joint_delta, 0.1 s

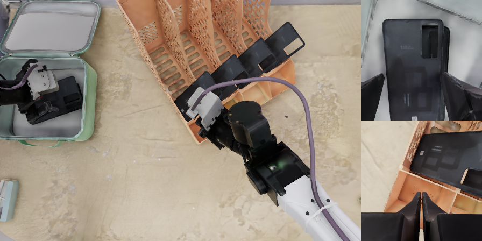R joints 30 101 64 -6 -16 -17, 375 -43 95, 46 59 -66, 80 -60 1, 2. L joints 17 129 106 -60 36 86, 458 373 55, 24 -53 -81, -94 -33 -6, 76. Camera 299 1 713, 13 2 -99, -1 -100 -2

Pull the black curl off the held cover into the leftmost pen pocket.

R500500500500500500498 L505517498478494513485
